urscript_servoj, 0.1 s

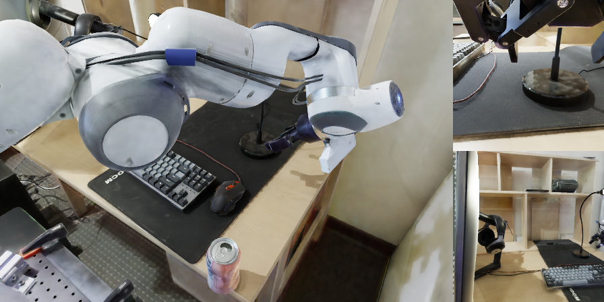R joints -31 66 3 -53 41 97 -125, 709 -190 89, 11 72 -68, 99 -15 1, 88. Camera 88 -468 616, 61 45 -65, 59 -81 -1
servoj([-0.5336, 1.1573, 0.0550, -0.9189, 0.7227, 1.6958, -2.1838])
rq_move(0)

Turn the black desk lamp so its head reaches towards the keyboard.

servoj([-0.5352, 1.1137, 0.0445, -0.9630, 0.7074, 1.6920, -2.1845])
rq_move(1)
